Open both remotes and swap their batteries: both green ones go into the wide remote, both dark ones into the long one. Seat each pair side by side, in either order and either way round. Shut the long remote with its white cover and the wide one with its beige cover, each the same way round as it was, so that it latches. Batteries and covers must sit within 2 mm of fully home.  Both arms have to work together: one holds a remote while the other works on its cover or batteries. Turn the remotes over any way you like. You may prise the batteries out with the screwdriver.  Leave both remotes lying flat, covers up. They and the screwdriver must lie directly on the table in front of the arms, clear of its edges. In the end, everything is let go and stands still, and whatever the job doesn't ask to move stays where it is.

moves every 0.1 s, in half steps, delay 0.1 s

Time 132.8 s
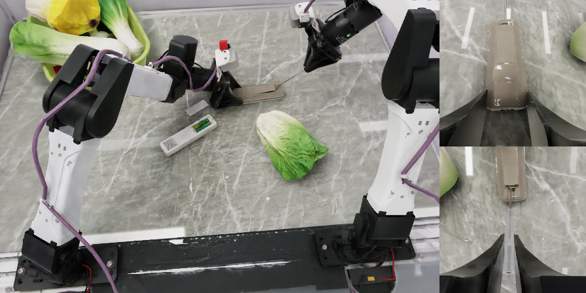C561 R544651390433574495492500600014 L513670383596528509510495401049

hold
R500504500
R502508500
R504512502496500500490
R504516502
R504516502
R504516502
R504518502
R504518502
R504518502 L500502500500500500530
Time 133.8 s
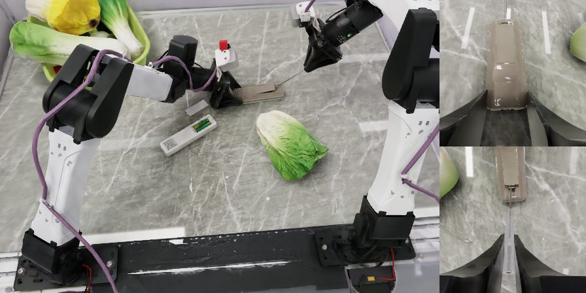C561 R544651390432573495492500600014 L513670383596528509510495401049

R502516502 L500502500500500500530
R502514502 L500498500500500500526
R506512504 L502492506
R508508504 L502492506
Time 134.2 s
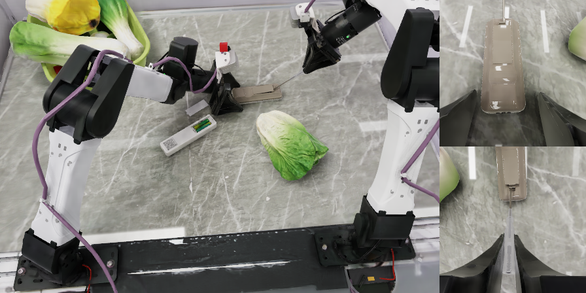C561 R544652389431572493492502600014 L512671382595529508510494401077

R508504504 L502492506
R506504502 L502492506
R506504502 L502478506502500492500
R506506500 L502464504505500486500
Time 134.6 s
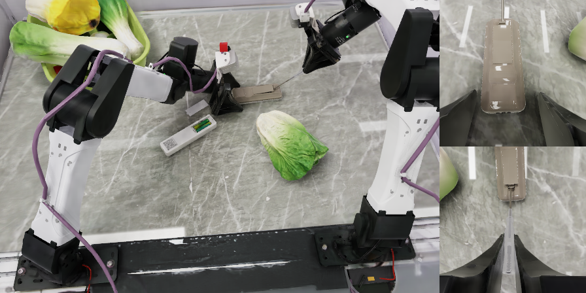C561 R544652390431572493492502600014 L512671382595529508510494401077

R506504500 L502450506505500480500
R504504500 L504436506507500474500
R504504500 L506424506508502470500
R502502500 L506412508510504467500
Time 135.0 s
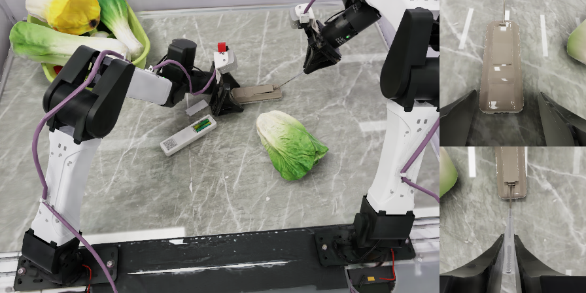C561 R544653390432573493492502600014 L512671382596526509512491401077

L527414516513504477500
L547422521517502487500
L567434524516500497500
L581440529516498503500
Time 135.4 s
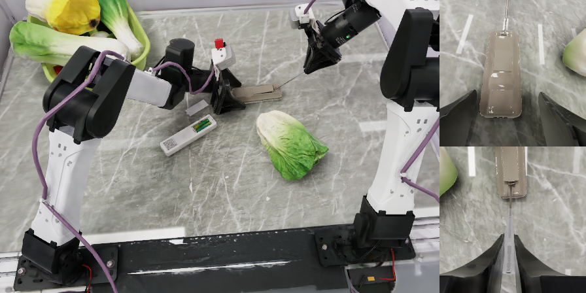C561 R544653390433574493492502600014 L514668383597521511514488402077

L569452520514500503500
L557466517510500505500
L543472520510498505500
L539468526512496505500
